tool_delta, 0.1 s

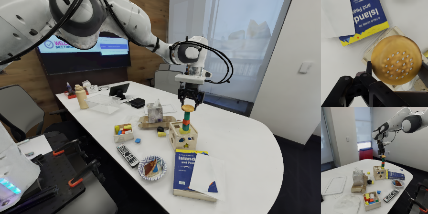R 154 298 609, -9 99 -14, -84 0 54, 70. Camera 591, 0 43 90, 100 1 0

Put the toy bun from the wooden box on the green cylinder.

R501501499500501501460
